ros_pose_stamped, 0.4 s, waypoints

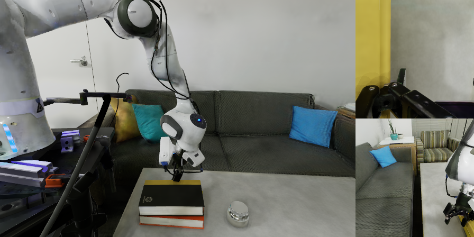R 440 232 73, -25 37 -89, 10 93 35, 89. Camera 383 -563 617, 9 94 -32, 100 -10 0
pose: {position: {x: 0.4398, y: 0.2318, z: 0.0733}, orientation: {x: -0.025, y: -0.973, z: -0.186, w: 0.136}}
gripper: {position: 0.0890}

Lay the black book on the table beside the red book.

pose: {position: {x: 0.4361, y: 0.2126, z: 0.0817}, orientation: {x: -0.026, y: -0.970, z: -0.195, w: 0.144}}
